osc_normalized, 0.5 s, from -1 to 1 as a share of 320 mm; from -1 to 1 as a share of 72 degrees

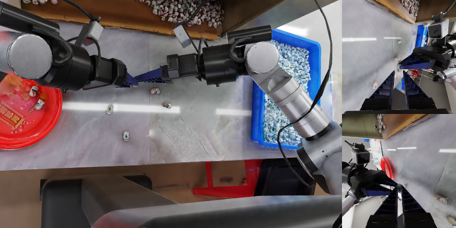R 310 6 73, -4 84 -55, 2 -55 -84, 11. L 295 25 76, 4 -84 -54, 2 -54 84, 26. Camera 155 200 715, 10 -40 -91, -1 -92 40

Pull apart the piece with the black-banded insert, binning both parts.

[0.001, -0.001, -0.001, 0.000, 0.000, 0.000, 1.00, 0.001, -0.019, -0.009, 0.004, 0.004, -0.004, 1.00]
